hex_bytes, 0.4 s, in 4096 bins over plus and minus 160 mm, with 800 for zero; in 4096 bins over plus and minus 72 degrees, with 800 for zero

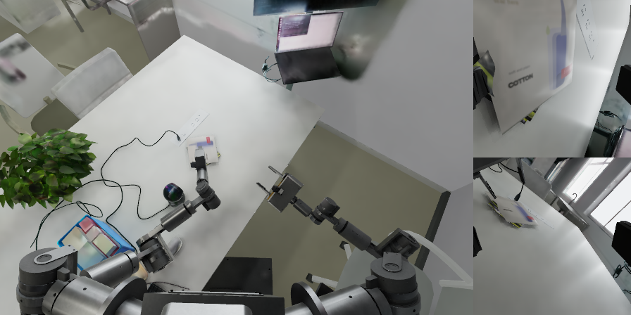R 142 1172 480, -73 1 68, 52 -64 56, 96. L -176 1235 617, -12 60 79, -8 -80 59, 96. Camera 1321, 1 90 44, 100 -1 0

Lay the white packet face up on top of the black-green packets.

8008008008008008000007F7A2551F97F8007FE00E
